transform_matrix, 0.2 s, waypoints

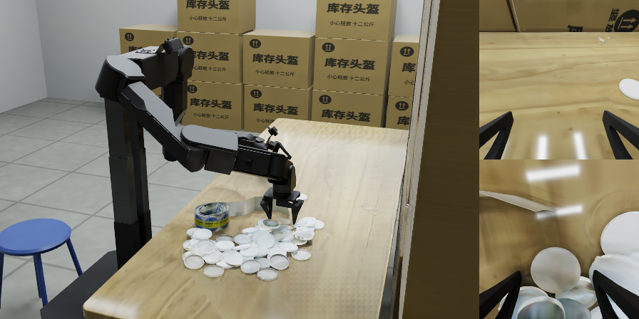R 539 -155 22, 2 7 -100, 100 -7 1, 78. L 441 229 71, 93 0 -36, 1 -100 1, 99. Camera 941 -1668 792, -32 88 -34, 94 34 0
right matrix: 0.069 0.997 0.015 0.539 0.995 -0.070 0.070 -0.155 0.071 0.011 -0.997 0.022; gripper: 0.078
left matrix: 0.360 0.007 0.933 0.441 0.009 -1.000 0.004 0.229 0.933 0.007 -0.360 0.071; gripper: 0.099

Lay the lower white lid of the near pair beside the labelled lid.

right matrix: 0.056 0.998 0.027 0.542 0.995 -0.058 0.084 -0.153 0.086 0.022 -0.996 0.035; gripper: 0.079
